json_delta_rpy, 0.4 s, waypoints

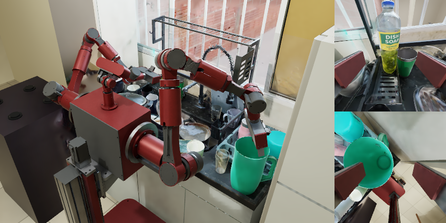R 314 -539 321, 24 -16 -96, -73 -67 -7, 79. L 657 315 244, 97 4 -23, 1 -99 -11, 85. Camera -634 -850 1125, 63 53 -56, 64 -76 0

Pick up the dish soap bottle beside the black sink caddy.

{"right": {"position": {"x": 0.1, "y": 0.0, "z": 0.0}, "grip": 0.85}, "left": {"position": {"x": 88.9, "y": 12.0, "z": -18.9}, "rotation": {"roll": 0.0, "pitch": 0.0, "yaw": 0.3}, "grip": 0.92}}
